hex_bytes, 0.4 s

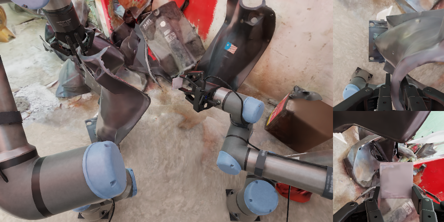R 80 558 527, -68 31 66, 2 -90 44, 49. L -269 411 491, 3 100 0, 85 -3 52, 17. Camera 980, 2 82 57, 100 -3 0

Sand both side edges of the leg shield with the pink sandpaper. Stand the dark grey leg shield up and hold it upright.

88779C7488AE7A287E90F7BD7BF8037D98039ECFF1
